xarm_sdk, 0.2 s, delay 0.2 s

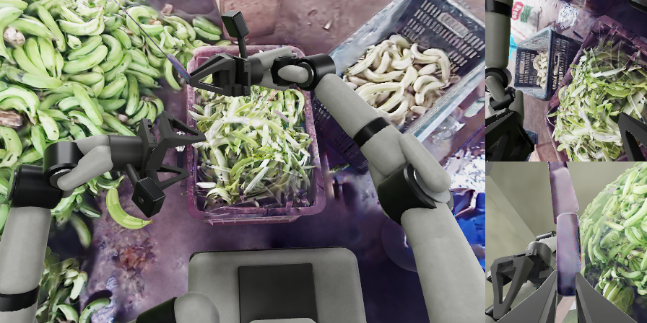R 484 184 565, -39 86 32, 63 50 -59, 15. L 349 189 535, 14 -85 -51, -46 40 -79, 90. Camera 177 114 1032, 31 -3 -95, -2 -100 3
right.set_servo_cartesian([484.4, 183.9, 564.8, -61.1, -47.9, 1.9])
right.set_gripper_position(141)
left.set_servo_cartesian([349.4, 189.1, 534.8, -122.8, -19.8, -158.6])
left.set_gripper_position(846)

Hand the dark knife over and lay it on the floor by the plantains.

right.set_servo_cartesian([484.4, 183.9, 564.9, -60.9, -47.9, 1.8])
right.set_gripper_position(0)
left.set_servo_cartesian([363.1, 185.6, 580.5, -103.5, -35.4, -162.2])
left.set_gripper_position(844)
